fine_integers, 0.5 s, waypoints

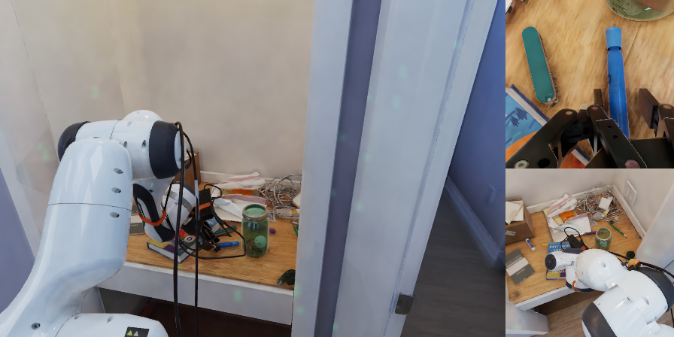R 595 293 20, 47 -34 -82, -69 -72 -9, 40. Camera -78 -345 761, 74 52 -43, 58 -82 0
59472,29338,1973,26424,-11127,8863,3979

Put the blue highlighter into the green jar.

59583,29449,1948,26460,-11126,8901,30
